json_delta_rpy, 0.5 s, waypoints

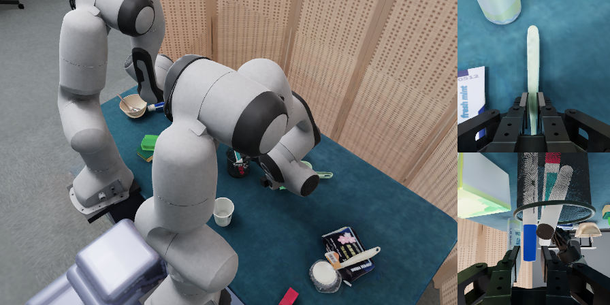R 413 -16 147, 17 90 -40, -98 19 1, 23. L 413 391 28, 46 -20 -87, -40 -92 -1, 9. Camera -122 -538 1010, 41 48 -77, 76 -65 0

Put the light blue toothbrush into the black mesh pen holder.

{"right": {"position": {"x": -3.8, "y": -22.5, "z": 22.6}, "grip": 0.37}, "left": {"position": {"x": -5.7, "y": -15.9, "z": 73.5}, "rotation": {"roll": -2.3, "pitch": 6.5, "yaw": 5.8}, "grip": 0.00}}
